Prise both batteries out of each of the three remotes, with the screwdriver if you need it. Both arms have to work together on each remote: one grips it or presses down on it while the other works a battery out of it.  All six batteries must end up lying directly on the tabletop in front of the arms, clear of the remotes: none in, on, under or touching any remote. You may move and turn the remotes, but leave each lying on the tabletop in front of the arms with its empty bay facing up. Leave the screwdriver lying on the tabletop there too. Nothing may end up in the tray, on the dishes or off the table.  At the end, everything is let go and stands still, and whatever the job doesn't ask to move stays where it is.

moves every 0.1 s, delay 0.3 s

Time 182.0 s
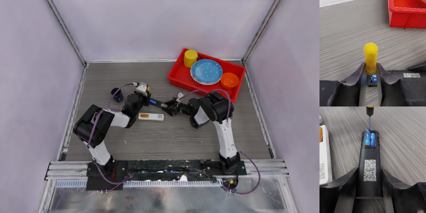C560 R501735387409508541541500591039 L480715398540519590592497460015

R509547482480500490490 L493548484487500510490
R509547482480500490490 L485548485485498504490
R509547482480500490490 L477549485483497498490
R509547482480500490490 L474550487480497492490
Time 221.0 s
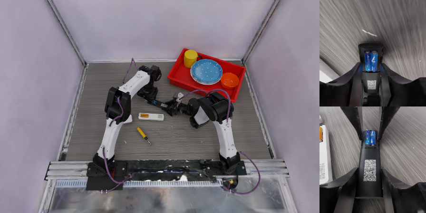C560 R501735387409508541541500591040 L483734394487599505541501591026

R509546483481501490490 L495518498
R509547483480501490490 L494518497497500502500
R509546483480501490490 L493520496496500503500
R509546484481501490490 L493519495496500503500
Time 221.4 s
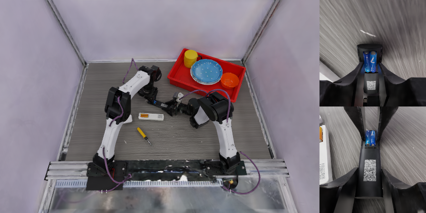C560 R501735387409508541541500591040 L483735395487599506541500591022

R509547483480501490490 L493519496496500503500
R509547483480501490490 L493519496496500503500
R509547483480501490490 L493519496496500503500
R509547483480501490490 L493519496496500503489
R509546483480501490490 L493519496496500503489
R509547483480501490490 L493519496496499503491
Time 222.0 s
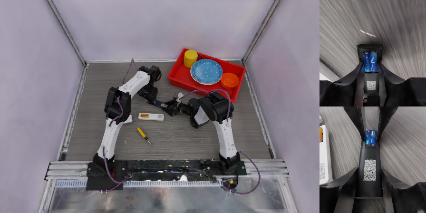C560 R501735387409508541541500591040 L483735395488599506541499591022

R509546483480501490490 L493520496496499503493
R509547483480501490490 L493519496496499503493
R509547483480501490490 L494519496496499503493
R509547483480501490490 L494504497497499502490
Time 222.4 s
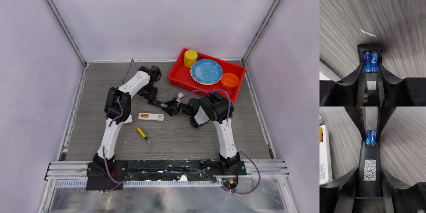C560 R501735387409508541541500591040 L483735395488599506542500591019

R509546483480501490490 L495489498
R509547483480501490490 L496478498498499501504
R509547483480501490490 L496467500
R509547483480500490490 L496469499
R509547483480501490490 L496474499500499500490
R509547483480501490490 L495485496
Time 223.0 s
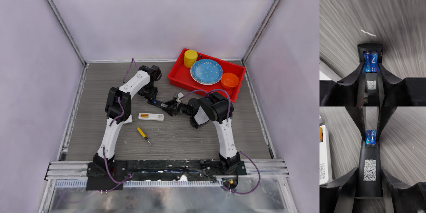C560 R501735387409508541541500591040 L483734395487599504542501591019

R509547483480501490490 L495487497499499501504
R509547483480501490490 L496487499
R509547483480501490490 L497487501
R509547483480501490490 L497489501500499500490
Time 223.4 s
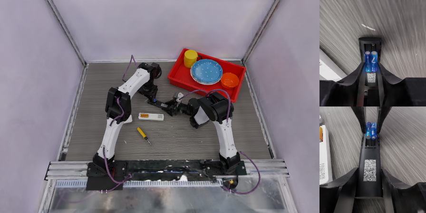C560 R501735387409508541541500591040 L483730395487599504542502591019

R509546483480501490490 L497492501
R509547483480501490490 L498495500500500500504
R509546483480501490490
R509547483480501490490
